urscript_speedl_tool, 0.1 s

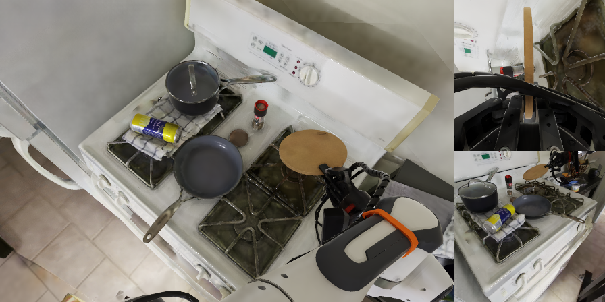R 255 685 294, -29 43 86, 15 90 -41, 11. Camera 827, 1 89 45, 100 -1 0

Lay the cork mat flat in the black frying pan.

speedl(in_tool([0.000, 0.000, 0.000, 0.00, 0.00, 0.00]), a=5)
rq_move(255)
